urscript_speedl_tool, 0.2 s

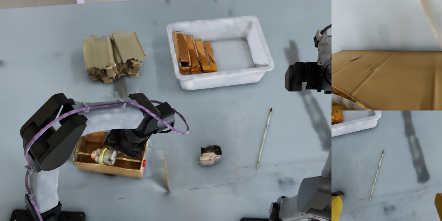R 354 749 539, 1 88 47, 100 1 -4, 93. L -140 1006 494, -42 89 15, 85 45 -26, 39. Camera 1053, 0 85 52, 100 0 0

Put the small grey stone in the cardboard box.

speedl(in_tool([0.000, 0.000, 0.000, 0.00, 0.00, 0.00]), a=5) # right
rq_move(0) # right
speedl(in_tool([0.000, 0.002, -0.001, 0.00, 0.00, 0.00]), a=5) # left
rq_move(255) # left
